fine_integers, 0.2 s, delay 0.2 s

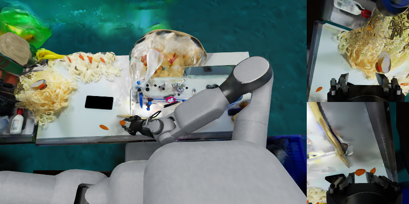R 264 176 58, 25 67 -70, -94 35 0, 25. L 377 609 210, 11 -32 -94, 94 34 0, 64. Camera 106 29 945, 28 -1 -96, -4 -100 0
26417,17617,5800,-13787,19945,5791,2504,37729,60937,21047,16326,23282,-2893,6359

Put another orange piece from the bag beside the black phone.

28064,22109,4316,-13871,19937,5820,1420,37726,60945,21074,16336,23298,-2882,6428
